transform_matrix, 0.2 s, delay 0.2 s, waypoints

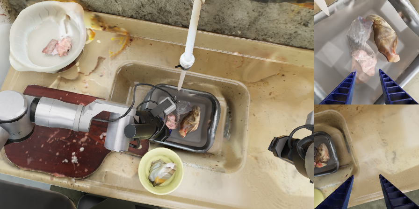R 316 -504 280, 24 -7 -97, -25 -97 1, 57. L 368 -184 61, 29 -46 -84, -66 -73 17, 49. Camera 198 -178 962, 26 4 -97, 20 -98 1
right matrix: 0.939 -0.246 0.240 0.316 -0.236 -0.969 -0.070 -0.504 0.250 0.009 -0.968 0.280; gripper: 0.057
left matrix: 0.696 -0.658 0.288 0.368 -0.504 -0.733 -0.457 -0.184 0.512 0.173 -0.842 0.061; gripper: 0.049

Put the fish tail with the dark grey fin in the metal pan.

right matrix: 0.939 -0.253 0.231 0.316 -0.244 -0.967 -0.066 -0.504 0.241 0.006 -0.971 0.280
left matrix: 0.692 -0.662 0.288 0.370 -0.506 -0.730 -0.461 -0.183 0.515 0.173 -0.840 0.062; gripper: 0.050
